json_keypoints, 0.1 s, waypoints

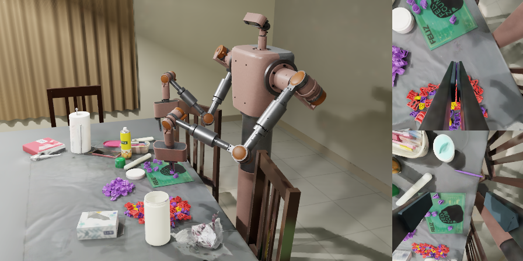R 367 -404 180, -2 1 -100, -100 -2 2, 78. L 480 73 156, -17 -41 -90, -89 45 -4, 1. Camera 940 1679 950, -32 -88 -34, -94 34 0
{"right": {"points": [369.3, -404.9, 300.3, 416.3, -403.4, 179.5, 318.3, -405.3, 181.1]}, "left": {"points": [500.2, 121.7, 263.3, 470.1, 77.4, 155.4, 488.9, 67.9, 156.2]}}

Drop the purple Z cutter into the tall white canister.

{"right": {"points": [368.4, -406.8, 299.3, 415.3, -405.4, 178.5, 317.4, -407.2, 180.1]}, "left": {"points": [517.4, 154.3, 280.7, 488.0, 109.2, 173.0, 505.8, 100.0, 173.8]}}
